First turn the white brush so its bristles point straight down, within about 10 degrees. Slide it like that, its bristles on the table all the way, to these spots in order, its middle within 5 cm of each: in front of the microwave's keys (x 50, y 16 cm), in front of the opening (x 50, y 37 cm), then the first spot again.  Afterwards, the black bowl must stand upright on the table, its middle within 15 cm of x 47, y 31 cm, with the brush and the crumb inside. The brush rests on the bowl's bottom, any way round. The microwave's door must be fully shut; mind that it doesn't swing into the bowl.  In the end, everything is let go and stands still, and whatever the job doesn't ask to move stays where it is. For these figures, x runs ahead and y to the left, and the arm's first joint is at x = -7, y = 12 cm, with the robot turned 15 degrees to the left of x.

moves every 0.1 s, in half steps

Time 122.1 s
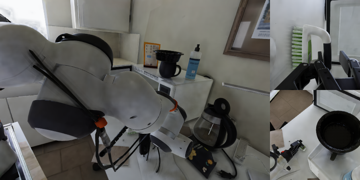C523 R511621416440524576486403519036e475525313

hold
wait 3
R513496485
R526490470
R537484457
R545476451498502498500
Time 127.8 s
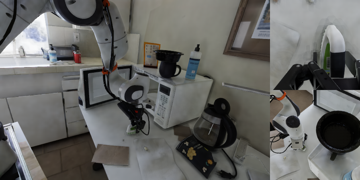C523 R513634413498600500445498583053e456483359

R506498502
hold
hold
hold
hold
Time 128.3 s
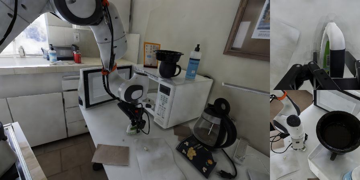C523 R514634413500600500445500583053e455483361

hold
hold
hold
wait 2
R489500511500496502489
R482500523500492502489
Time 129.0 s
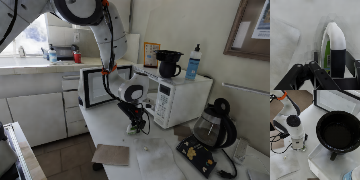C523 R514634413500600500445500583047e455483361

R465500547500484502491
R453500568500478502500
R442500580498474502500
R436500587498472502500
R436502585498472502500
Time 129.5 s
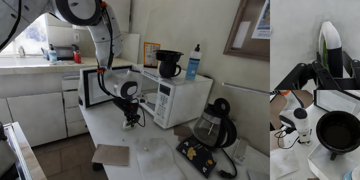C523 R505633426500600500435500576042e451483366

R436504583498472502500
R435506577496474502500
R435506575496474502500
R433506575496476502500
R431506573496476502500
